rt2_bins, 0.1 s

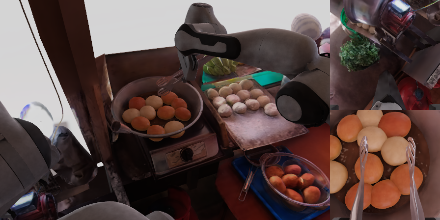R 670 20 315, 0 18 -98, 100 -8 -1, 57. L 154 512 408, 0 -1 -100, 75 -66 0, 78. Camera -242 279 983, 72 -15 -67, -20 -98 0

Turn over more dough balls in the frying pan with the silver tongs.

0 131 127 123 129 128 131 72 128 128 128 128 128 128 0
